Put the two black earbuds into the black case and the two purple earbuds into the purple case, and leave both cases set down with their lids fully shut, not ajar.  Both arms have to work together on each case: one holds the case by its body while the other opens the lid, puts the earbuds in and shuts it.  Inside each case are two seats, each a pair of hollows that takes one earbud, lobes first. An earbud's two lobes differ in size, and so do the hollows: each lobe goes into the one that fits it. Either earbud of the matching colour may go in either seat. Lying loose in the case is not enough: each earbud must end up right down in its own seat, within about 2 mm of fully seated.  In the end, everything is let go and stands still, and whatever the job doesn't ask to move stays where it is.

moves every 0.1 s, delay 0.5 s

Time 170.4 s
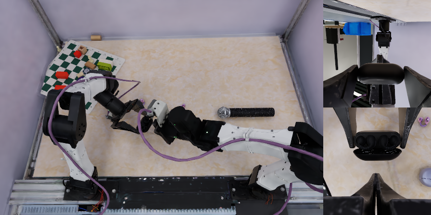C561 R485708339425553539548504587000 L475710345570558458550503586069

R496494504503499503500
R497495503502499502500
R497495503
R498497502
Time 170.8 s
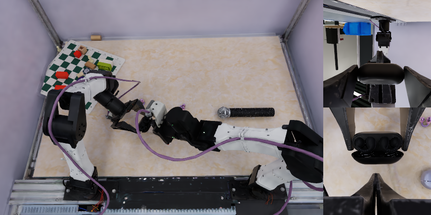C561 R484710339425553539549504587000 L475710345570558458550503586069

R498497501
R498498500
R498498500
hold
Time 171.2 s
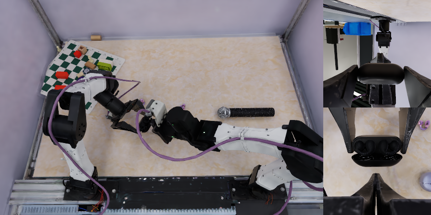C561 R483709340424552540548503587000 L475710345570558458550503586069

R499498500
R499498500
R499497500
R499497500
